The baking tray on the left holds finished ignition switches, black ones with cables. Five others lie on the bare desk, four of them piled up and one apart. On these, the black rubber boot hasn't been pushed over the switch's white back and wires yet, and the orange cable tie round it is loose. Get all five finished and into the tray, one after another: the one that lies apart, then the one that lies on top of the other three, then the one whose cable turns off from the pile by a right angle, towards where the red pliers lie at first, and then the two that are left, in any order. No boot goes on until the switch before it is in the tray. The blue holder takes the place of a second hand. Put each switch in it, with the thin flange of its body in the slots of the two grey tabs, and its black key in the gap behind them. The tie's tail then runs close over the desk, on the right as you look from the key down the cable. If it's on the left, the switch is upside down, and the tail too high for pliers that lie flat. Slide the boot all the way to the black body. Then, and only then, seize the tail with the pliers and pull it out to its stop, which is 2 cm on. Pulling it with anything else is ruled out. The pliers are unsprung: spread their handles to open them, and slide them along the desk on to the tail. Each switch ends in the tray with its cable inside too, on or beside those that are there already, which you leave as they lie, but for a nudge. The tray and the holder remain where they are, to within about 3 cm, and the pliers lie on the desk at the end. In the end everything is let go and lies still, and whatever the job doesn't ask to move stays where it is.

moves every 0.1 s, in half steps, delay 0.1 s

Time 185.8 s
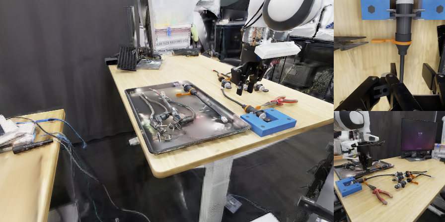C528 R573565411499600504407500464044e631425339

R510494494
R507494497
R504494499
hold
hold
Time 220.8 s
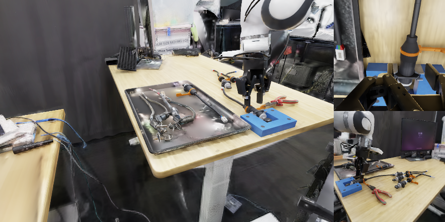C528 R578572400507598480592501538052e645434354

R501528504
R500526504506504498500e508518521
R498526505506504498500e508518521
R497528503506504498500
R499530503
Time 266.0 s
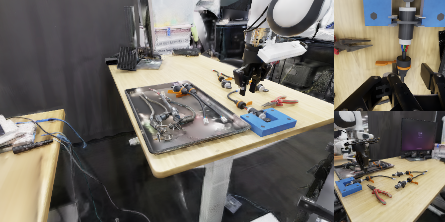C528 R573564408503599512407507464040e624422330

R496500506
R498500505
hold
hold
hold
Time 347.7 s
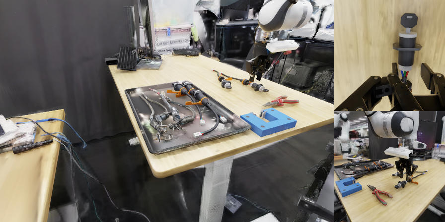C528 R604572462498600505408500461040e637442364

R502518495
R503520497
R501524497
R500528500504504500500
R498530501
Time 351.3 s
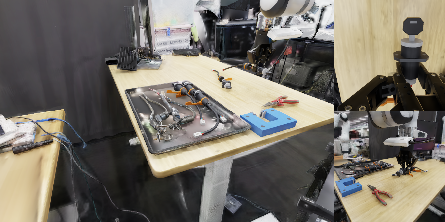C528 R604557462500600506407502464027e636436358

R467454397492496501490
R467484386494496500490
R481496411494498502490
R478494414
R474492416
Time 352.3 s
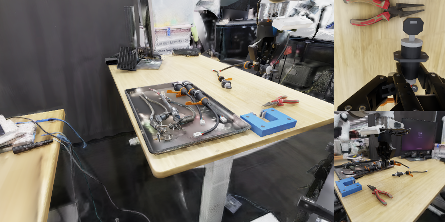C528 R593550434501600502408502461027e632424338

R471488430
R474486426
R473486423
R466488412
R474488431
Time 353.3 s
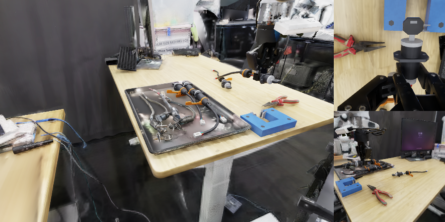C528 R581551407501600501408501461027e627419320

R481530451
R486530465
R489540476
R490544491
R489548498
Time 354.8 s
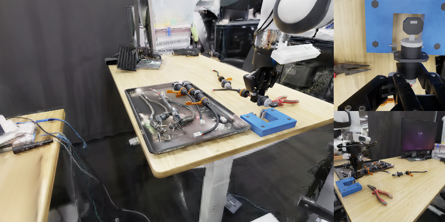C528 R578566398501600503408502462027e626421326

R497508508
R497504508
R497502510
R497500510
R497500510
R497500508
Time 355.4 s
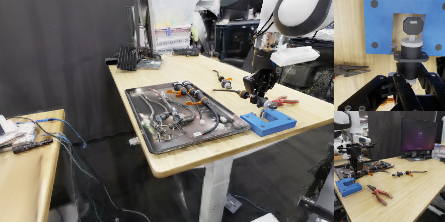C528 R578567398501600503408502462027e626421328

R497500508
R495500504
R495500504
R494500502
R496500500
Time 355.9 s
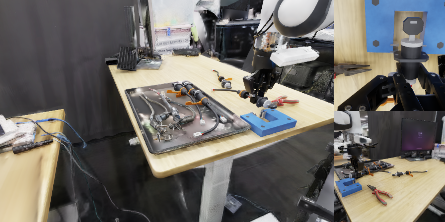C528 R578567399500600503407502462027e627421329

hold
hold
hold
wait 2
R502506499502502499490
R501512502
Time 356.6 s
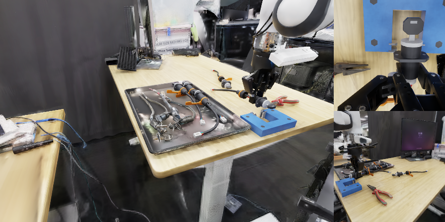C528 R578568399500600503407501462027e627421329

R501518502
R501522502
R501524502501502502490
R501524504
R503520503501502504490
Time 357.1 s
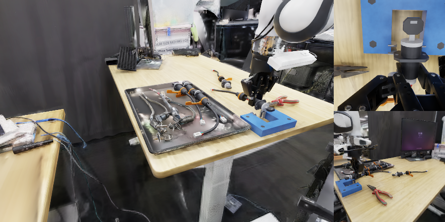C528 R578570399501600504407502463027e627422332

R503514503
R503508503
R504504500
R504502500
R504502500
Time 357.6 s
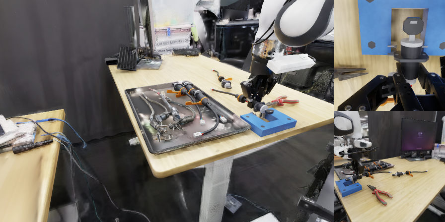C528 R578572400499600504407501464027e627423334

hold
R500502496
R500500494
R498500494
hold
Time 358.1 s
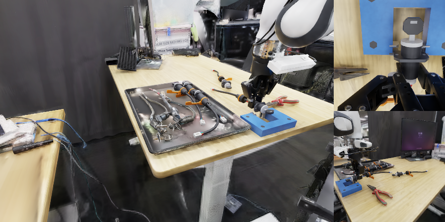C528 R578572400499600504407501464027e627423334

hold
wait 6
R502502499
R502508499
R500512500
R500518500
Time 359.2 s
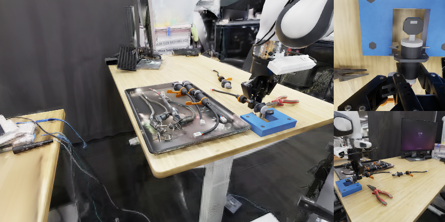C528 R578573399499600504407501463027e627423334

R498522501
R497526499
R496524500
R496526500
R496528500
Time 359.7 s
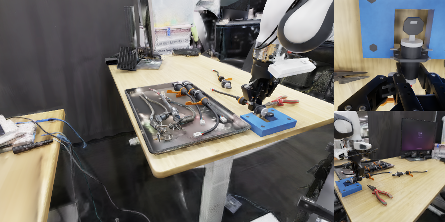C528 R579575399500600505407501463027e627424336

R496526500
R497528499
R498530501
R496528500
R496522500
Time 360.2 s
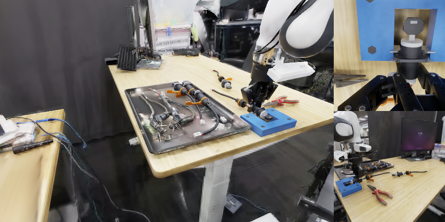C528 R578577399499600506407501463027e626425338

R497518499
R498516501
R498514501
R498514501
R498512501
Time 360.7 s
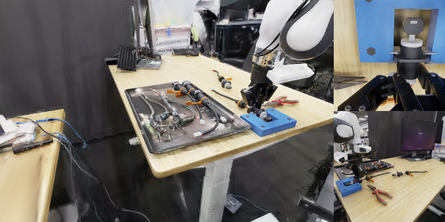C528 R578579399499600505407501463027e626425340

R498510501
R498506501
R498504501
R500504500
R499504498499500498514
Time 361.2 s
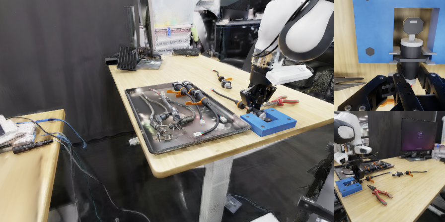C528 R578579400499600505407501464027e626426341

R499504498499500498513
R499504498497500499513
R500502500497500499505
R501496504
R501492504
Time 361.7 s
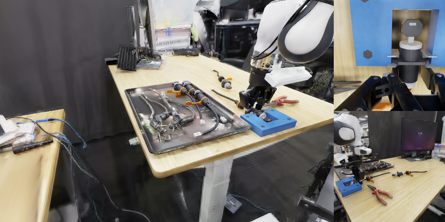C528 R578581399499600504407501463040e626427342

R503492503
R502494499
R504494499
R504494499
R504494499
R502466499
R502438499
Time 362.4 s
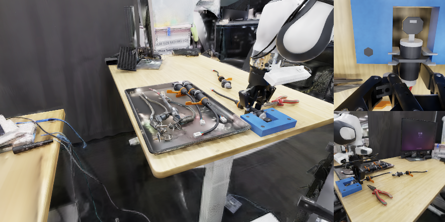C528 R578580400500600503407501464039e626427342

R493438526497498499500
R485448555495496498500
R481468561495496498500
R473490575491496499492
R464506580490496502492
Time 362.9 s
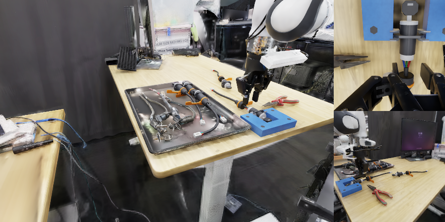C528 R576570406502600502407502464038e626425338

R469516563491496504495
R469524570493498503500
R470526573492498501500
R474534572494496500500
R474544568
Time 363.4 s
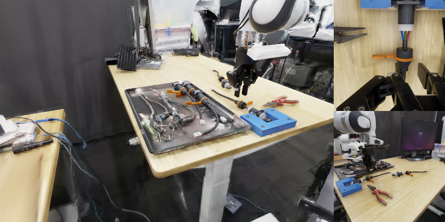C528 R571569417501600498407500464031e626429346

R482560548
R487570528
R494562511499498498491
R497552503502498499491
R500534496504500500493
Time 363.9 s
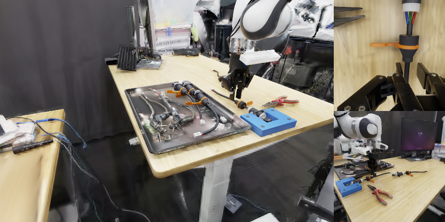C528 R569576422502600495407499462025e625435354

R503522490
R510518475
R517516461
R524512450
R528506444
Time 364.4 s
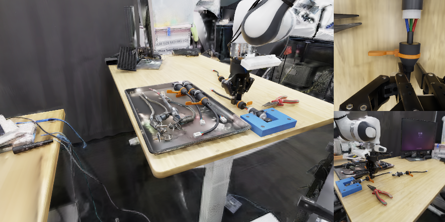C528 R569579419501600495408499461022e625435355

R533504436
R538508426
R536508422
R535508423
R533508425
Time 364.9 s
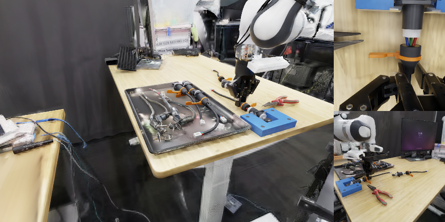C528 R572579413501600497408500461022e626432350

R533508425
R527508436
R523506448
R519508454
R519510454
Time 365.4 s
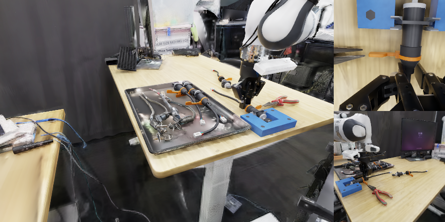C528 R574578409500600499408500461022e626430347

R510512477495502498500
R500512500495502498500
R500512500495502498500
R500512500495502498500
R497506499496502500522
R497498499497502499522
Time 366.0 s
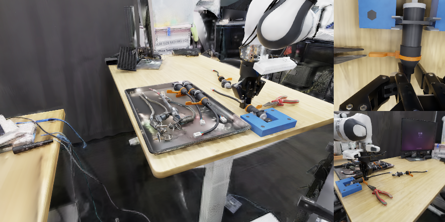C528 R575578409501600498408500461024e626429347

R497476499498502501519e497490480
R496454501498502501509
R497426503508500503500
R496406506515498505500
R500426500515498505500
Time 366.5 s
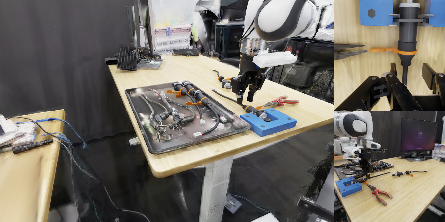C528 R573572411500600498407499463044e626427343

R510456492509498501500
R517484487
R515500488
R512506491
R510506494
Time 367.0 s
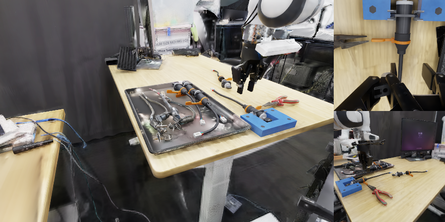C528 R573564411499600503407500463044e626424335

R507504495
hold
hold
R496498501
R497498503
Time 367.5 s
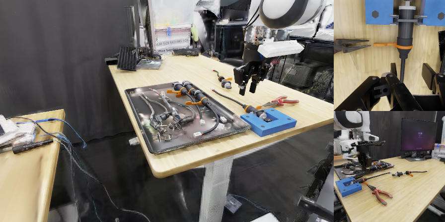C528 R574565410499600502407500462044e627423335

hold
hold
hold
hold
R519502504500484500492
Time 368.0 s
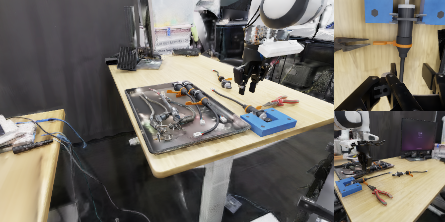C528 R574564410499600503407500462044e627423335

R537504507500468500492
R551504510500456500495
R558504512500452500500
R557504510500450500500
R557502508499448498500
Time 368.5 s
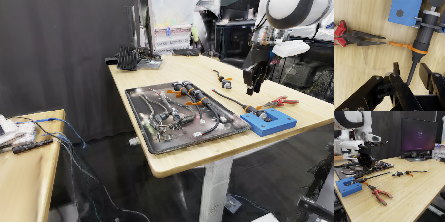C528 R582565412498600502418500443035e629423335

R554502507499446498500
R554502507499446498500
R554502507499446498500
R554502507499448498500
R555502509498448501500
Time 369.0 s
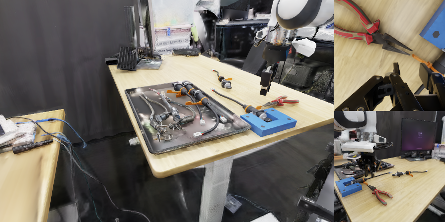C528 R593566414498600501442500418035e632423334

R553502510498448501500
R553502510499446498500
R555502509499446498500
R554502507499446498500
R555502509499446498500
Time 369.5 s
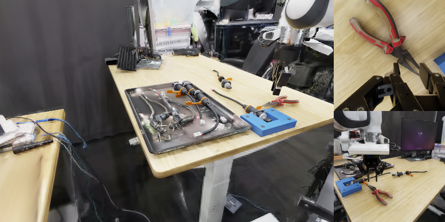C528 R604567416498600501473500404035e634423335

R557502508499446496500
R557502510499446496500
R557504510499446496500
R559504509499446496500
R543504507499460496500
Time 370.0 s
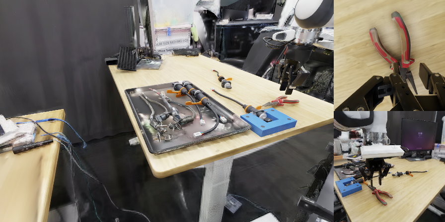C528 R614567417498600500507501400035e637423335

R539506507499464496500
R534506506499466496500
R533508509499466496500
R526508507499474496500
R519514505499480496500
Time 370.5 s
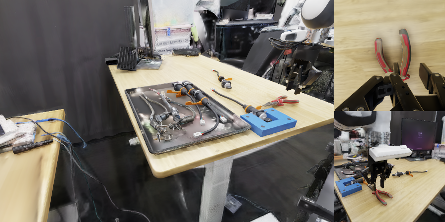C528 R621568418498600501529501404035e639423335

R510520505499484496500
R508526505497486497500
R507530508497486499500
R508532510500486500500
R507528512500488500500
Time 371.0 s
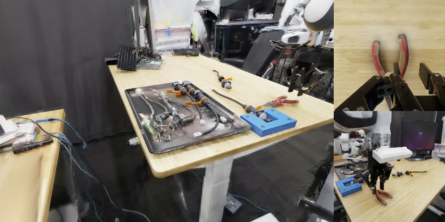C528 R623569418500600500538500407035e640423336

R505524513500492500500
R502518512
R502514512
R503512514
R503510514
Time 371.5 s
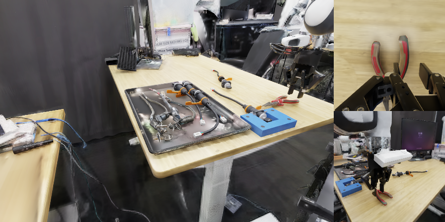C528 R624571418500600500541500409035e641424338

R501510513
R498508511
R497504510
R496502506
R497498503
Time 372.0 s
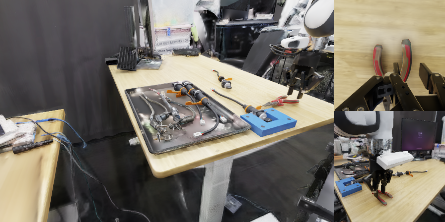C528 R624573419499600500542500409035e642425340

hold
R497496499
R499498496
R500498496
R500498496
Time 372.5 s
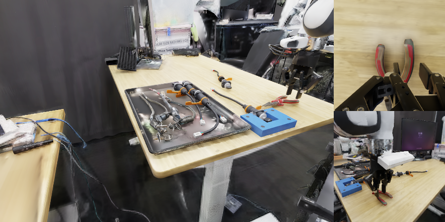C528 R624573420499600500542500409035e642425340

R503498497
R503498497
R503498497
R500498496
R500498496
R500498496
R503498497
R503498497
R503498497
R503498497
R504502494
R503508492499504498500
R503514492
R502518495
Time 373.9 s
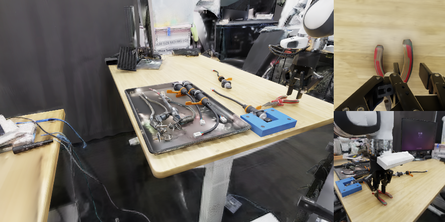C528 R624573419500600500541500409035e642425340

R499522496
R496526500
R493530503
R491532505
R490534508502502506500
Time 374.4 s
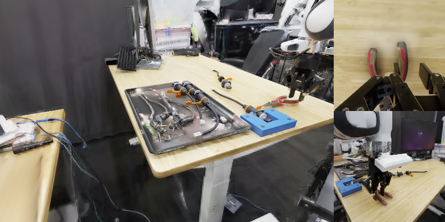C528 R626575417502600499540498408035e642425341

R490534508502502506500
R489530511502500506500
R489524511502500506500
R490520512504500505500
R490516514504500505500
